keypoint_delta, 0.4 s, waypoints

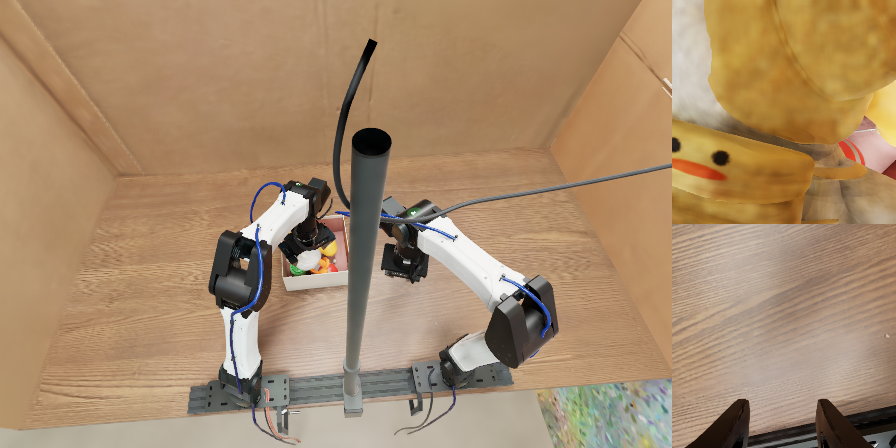R 145 813 388, 0 100 0, 98 0 -22, 32. L -90 881 486, -2 100 -5, 81 5 59, 92. Camera 988, -1 83 55, 100 2 0

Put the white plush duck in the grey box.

R500500500495500501504500499 L486401505518484538512515533
